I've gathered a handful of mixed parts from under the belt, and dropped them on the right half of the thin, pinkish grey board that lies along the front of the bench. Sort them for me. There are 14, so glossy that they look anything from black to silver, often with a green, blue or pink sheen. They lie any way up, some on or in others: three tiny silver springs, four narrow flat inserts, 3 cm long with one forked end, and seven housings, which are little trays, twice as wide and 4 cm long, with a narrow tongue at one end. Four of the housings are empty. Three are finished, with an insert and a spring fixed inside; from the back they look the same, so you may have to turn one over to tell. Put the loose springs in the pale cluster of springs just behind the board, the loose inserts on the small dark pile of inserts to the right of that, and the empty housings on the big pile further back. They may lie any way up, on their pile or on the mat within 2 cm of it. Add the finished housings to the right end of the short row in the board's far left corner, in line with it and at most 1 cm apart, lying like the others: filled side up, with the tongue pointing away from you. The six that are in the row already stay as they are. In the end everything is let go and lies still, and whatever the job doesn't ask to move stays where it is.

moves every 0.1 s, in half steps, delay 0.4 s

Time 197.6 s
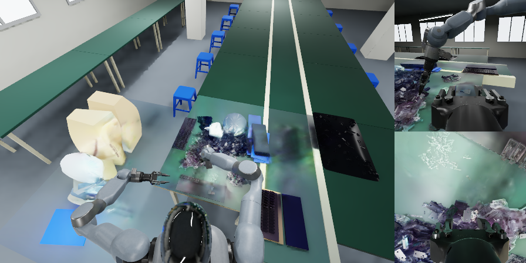C550 R510816427493594533402499482055e570701343 L446775370599515501501500400043e361720292

R510504364481436478500e521438492
R510502350480430480500e517430492
R512502347479428482500
R515502346477430483500
R514502348477430488500e482426495
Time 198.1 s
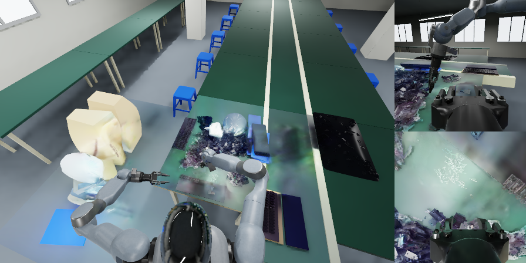C550 R513814409495597522413506451055e574693342 L446775370599515501501500400043e361720292

R512500377482442491500
R512502406485456493500
R504504448492476497500e468462501
R501506479497492501500e459466505
R504504498
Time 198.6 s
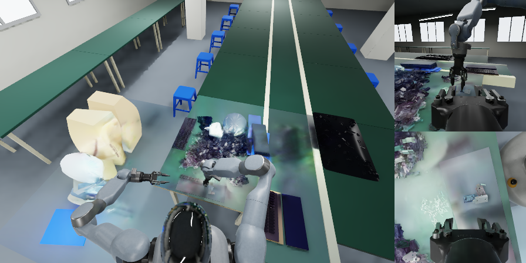C550 R516815373500600503459502409055e573678341 L446775370599515501501500400043e361720292

R503504499
Re477486502
Re477484502
R503498502
hold
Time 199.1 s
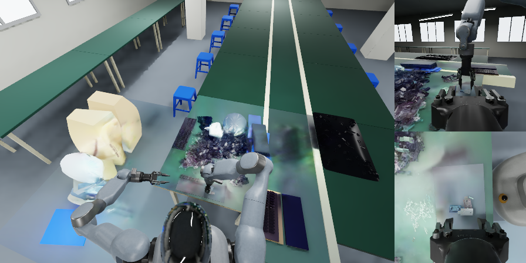C550 R516816367500600499469499405055e568671341 L446775370599515501501500400043e361720292

hold
hold
hold
R508500498500500500494
R518502495500500500494
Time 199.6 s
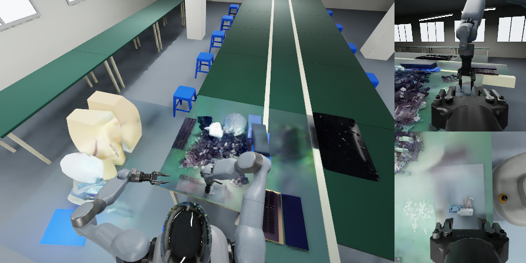C550 R516817366500600499469499405055e565670341 L446775370599515501501500400043e361720292

R519506493500502500494e487486499
R513506494e478484500
R507510500
R504516500
R503518499
R503514502
R503510502
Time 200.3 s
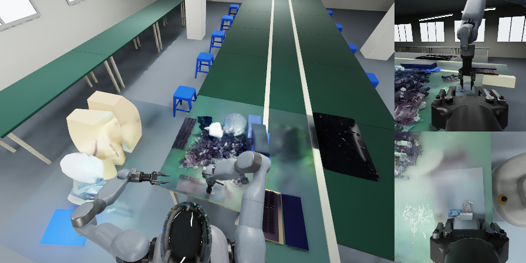C550 R519818365500600499468499405048e564668341 L446775370599515501501500400043e361720292

R501506503e486498503
Re486496503
hold
hold
hold
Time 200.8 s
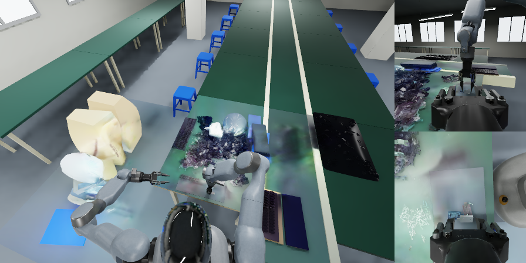C550 R519821365500600499468499405048e563669342 L446775370599515501501500400043e361720292

R502500501500500500494
R502500501501500498494
R500500500501500498488
R499500497498500499488
R499500494497500501488
R499502494498498499488
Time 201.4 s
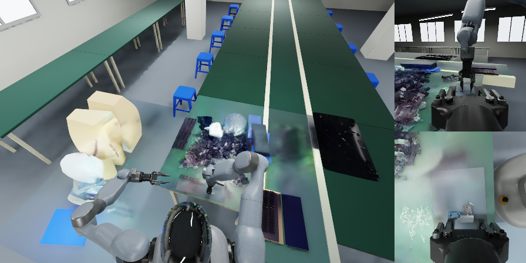C550 R519821366500600499468499405045e562669342 L446775370599515501501500400043e361720292

R499502497500500500494
R499502497500500500494
R499500497500500500494
R499500497500500500504
R501488498
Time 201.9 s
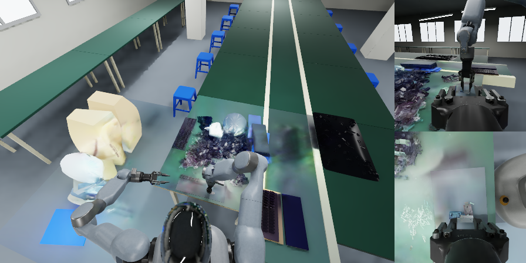C550 R519821366501600499468499405036e561669342 L446775370599515501501500400043e361720292

R500476500
R493472519509512508500
R485476538521524516500
R475488558530540531500
R464494572537552542500
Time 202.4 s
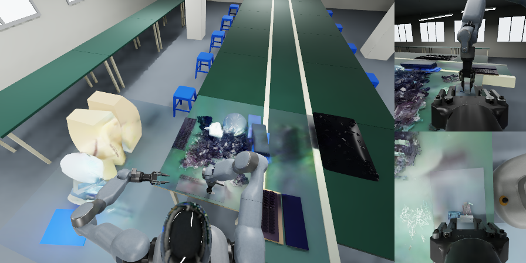C550 R519820365501600499468499405036e563669341 L446775370599515501501500400043e361720292

R472500570533552545500
R470502559529544544500
R480502546521534535500
R487502532512524526500
R491496525508512517500e525532490
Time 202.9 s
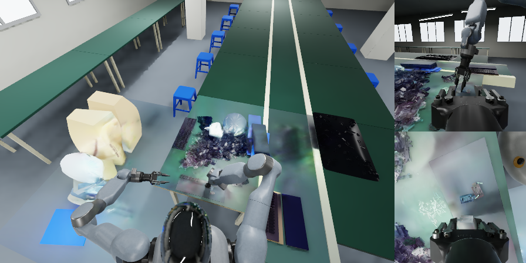C550 R513816379480595526439508421036e577672338 L446775370599515501501500400043e361720292

R499498516505506508500e517518492
R500496512
R501494510
R502494511
R504496509
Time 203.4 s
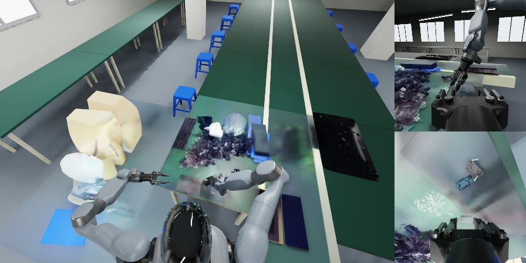C550 R509817387465583544422500438036e588684335 L446775370599515501501500400043e361720292

R502496508
R501496506
R501496506
R501498503
hold
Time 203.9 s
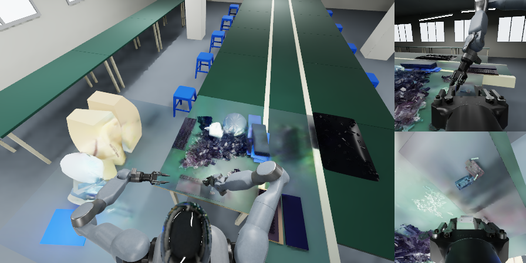C550 R509817387465583544421500438036e589685334 L446775370599515501501500400043e361720292

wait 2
R504500509499500497500
R509498520498500496500
R524496556493502488500
R538494586490502482500
R547486620491504477500
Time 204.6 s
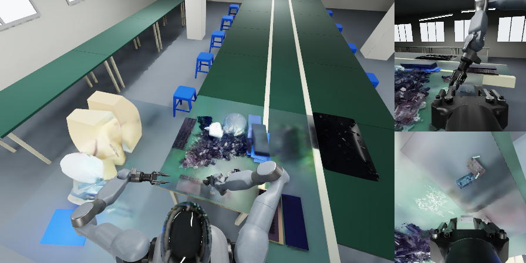C550 R509817388466583545421500438036e588684335 L446775370599515501501500400043e361720292

R555486630489506476500
R553484633489504476500e440512528
R555486630489504476500e434524529
R541492595494506484500
R529494566498504489500
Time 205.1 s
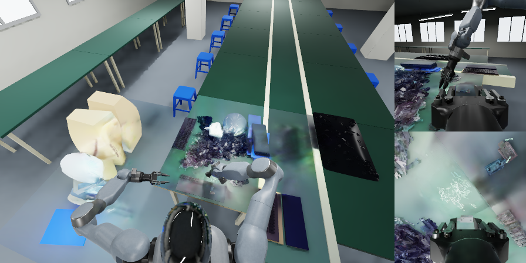C550 R517816405478591536421505439036e581682338 L446775370599515501501500400043e361720292

R519508526497502493500
R508516510
R504516498
R502512497
R501506498e489494502
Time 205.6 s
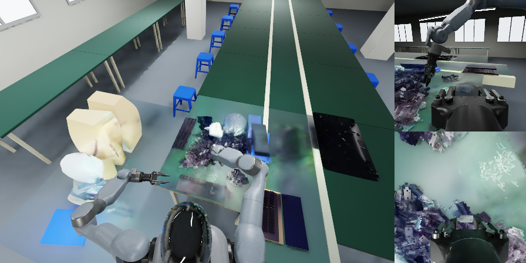C550 R527814428493595530421513440036e568685344 L446775370599515501501500400043e361720292

R501504498e489494502
hold
hold
hold
hold
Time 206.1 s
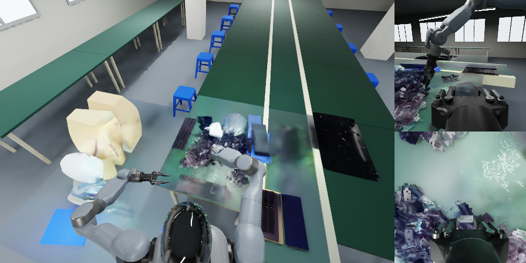C550 R527816428493595530421513441036e566686344 L446775370599515501501500400043e361720292

R501502498500500500514
R501500498500500500510
R498500499500500500507
hold
hold
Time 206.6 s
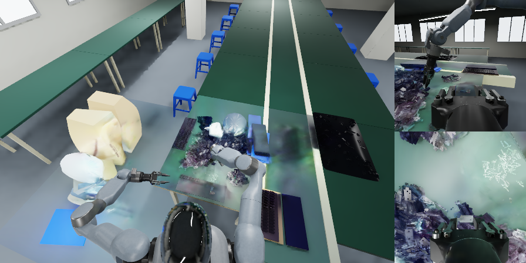C550 R527816428493595530421513441038e565686344 L446775370599515501501500400043e361720292

hold
R501488498
R499478497
R498484470494506501500
R493496441489514502500
R484506395483522504500
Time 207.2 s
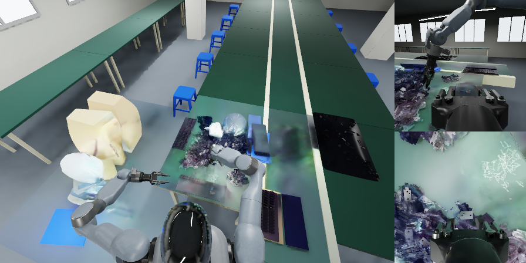C550 R527816428493595530421513440046e566685344 L446775370599515501501500400043e361720292

R478508367479526503500
R473510348476528504500
R473510348476528504500
R475508349476528501500
R476508352477528499500
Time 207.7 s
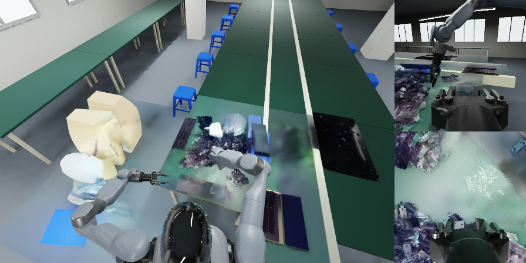C550 R526814413496597523413508451046e570681342 L446775370599515501501500400043e361720292

R478504382484522499500
R485504408487516499500
R491504451493510500500
R495506482e507512500
R499506497
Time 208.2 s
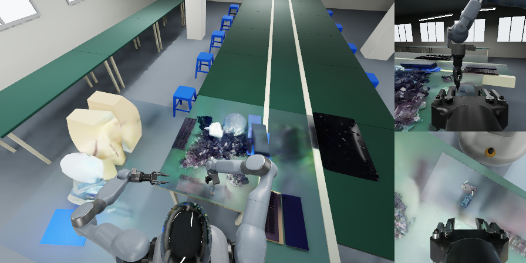C550 R521817374499600502402499478046e575677340 L446775370599515501501500400043e361720292

R498506499
hold
R496500502
R496500502
R496500502
